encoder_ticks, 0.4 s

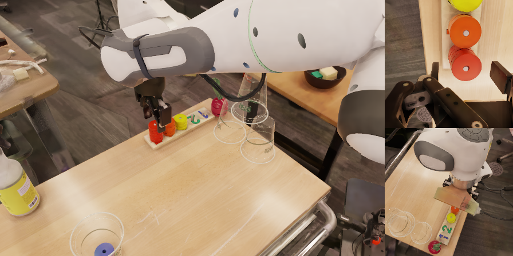R joints 21 51 -40 -77 34 116 -85, 725 -92 69, 0 -1 -100, -88 47 -1, 66. Camera 378 400 620, 31 -65 -69, -90 -43 0
2285,2632,1591,1168,2432,3362,1081,66

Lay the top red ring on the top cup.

2286,2630,1590,1166,2430,3362,1083,66
